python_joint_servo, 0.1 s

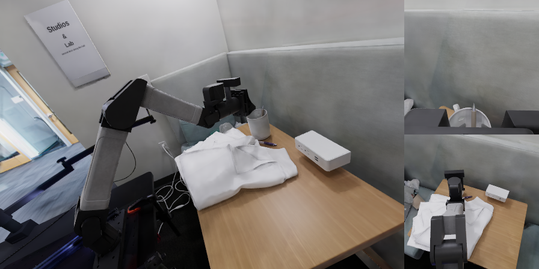R joints 18 137 89 37 -1 0, 617 204 172, 93 32 -20, 33 -95 -1, 23. Camera 307 -357 477, 12 87 -47, 87 -32 -37
arm.servo_j([0.315, 2.385, 1.545, 0.640, -0.018, 0.002])
arm.gripper.move(0.023)

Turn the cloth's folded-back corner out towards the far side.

arm.servo_j([0.316, 2.370, 1.541, 0.659, -0.016, 0.001])
